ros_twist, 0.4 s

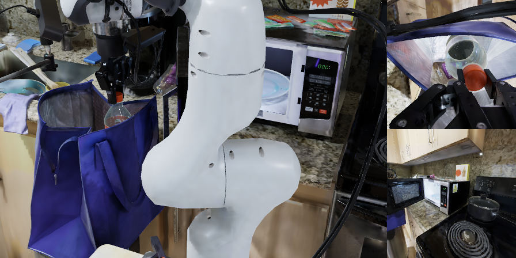R 341 406 205, -2 -1 -100, -100 1 2, 30. Camera -672 -235 764, 81 34 -48, 40 -92 1

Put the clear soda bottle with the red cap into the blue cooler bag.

twist: {linear: {x: -0.002, y: -0.001, z: -0.177}, angular: {x: 0.00, y: 0.00, z: 0.02}}
gripper: {position: 0.000}
